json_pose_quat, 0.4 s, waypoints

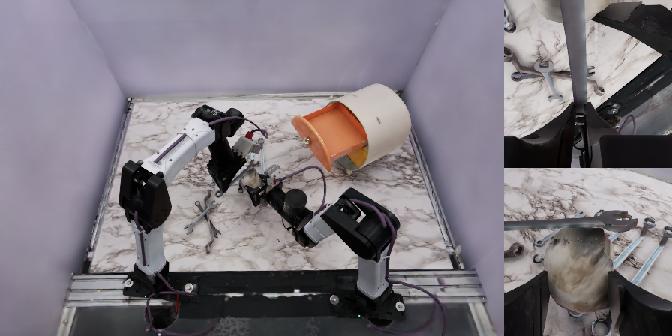R 321 43 99, 69 72 -1, 72 -69 2, 54. L 272 126 142, -15 -21 -97, -64 -72 26, 11. Camera -150 -16 954, 52 7 -85, 9 -100 -3
{"right": {"position": [0.321, 0.043, 0.099], "rotation": [0.271, -0.650, -0.284, -0.651], "gripper": 0.054}, "left": {"position": [0.272, 0.126, 0.142], "rotation": [0.127, 0.928, -0.350, -0.033], "gripper": 0.011}}

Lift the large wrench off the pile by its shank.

{"right": {"rotation": [0.272, -0.650, -0.283, -0.651], "gripper": 0.049}, "left": {"position": [0.272, 0.126, 0.144], "rotation": [0.127, 0.928, -0.350, -0.028], "gripper": 0.000}}
